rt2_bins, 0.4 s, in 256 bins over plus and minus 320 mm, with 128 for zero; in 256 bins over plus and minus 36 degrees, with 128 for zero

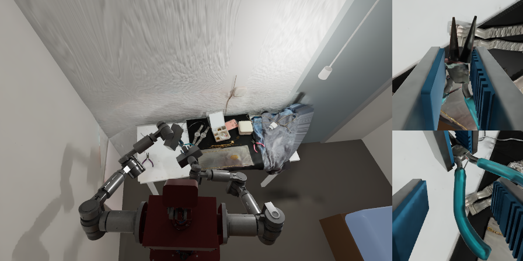R 465 18 160, 68 23 -70, 52 -82 23, 43. L 513 49 144, 13 -30 -94, 92 -33 24, 17. Camera -122 -37 1321, 54 -1 -84, 2 -100 3

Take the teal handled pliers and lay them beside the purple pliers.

0 116 119 143 128 128 128 0 128 128 128 128 128 128 255
